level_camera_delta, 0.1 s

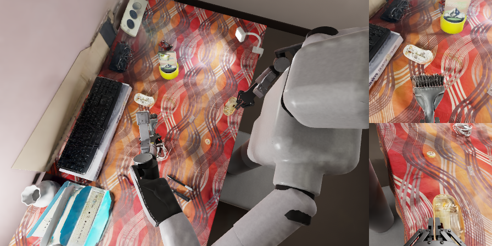R 240 977 385, -60 63 -49, -73 -19 65, 2. L -141 925 242, -7 79 61, 99 0 12, 17. Camera 1025, 0 95 30, 100 0 0

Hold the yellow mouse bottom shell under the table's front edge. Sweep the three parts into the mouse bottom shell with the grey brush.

R568505456495473493498 L500500500500500500483
